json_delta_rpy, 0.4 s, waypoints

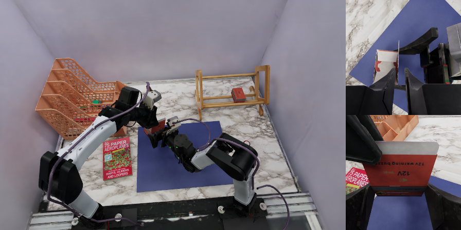R 346 36 108, 82 57 -6, 54 -80 -27, 82. L 351 39 191, 36 -68 -63, -77 -61 21, 16. Camera -127 -18 934, 56 -2 -83, -7 -100 -2

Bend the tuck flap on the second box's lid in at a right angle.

{"right": {"position": {"x": -0.1, "y": 0.1, "z": -0.4}, "rotation": {"roll": 0.0, "pitch": 0.1, "yaw": 0.0}, "grip": 0.79}, "left": {"position": {"x": 1.7, "y": -0.5, "z": 0.8}, "rotation": {"roll": -0.3, "pitch": -0.3, "yaw": 0.0}, "grip": 0.00}}
